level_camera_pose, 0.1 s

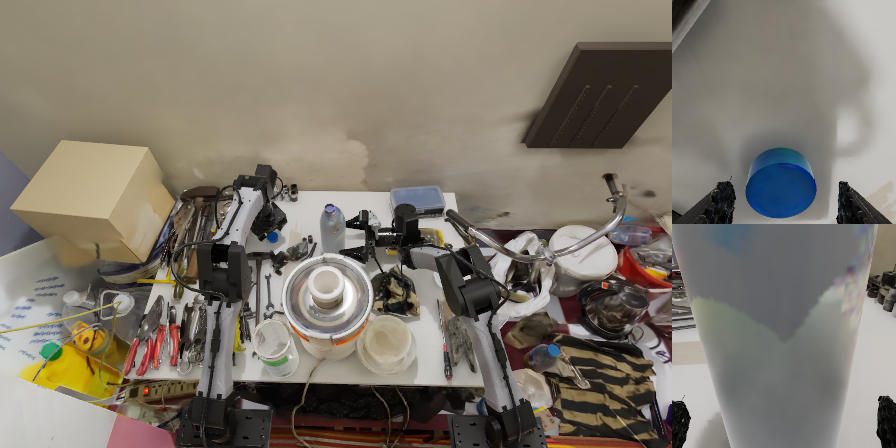R 9 929 587, -99 12 7, 7 2 100, 93. L -210 961 627, 2 100 9, 75 -8 66, 51. Camera 1326, -1 82 57, 100 2 0
R502732397401512507507502600093 L447740407502600509575492566051

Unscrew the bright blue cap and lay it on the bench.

R514720396401510506505498600094 L447727405503599515575488565052
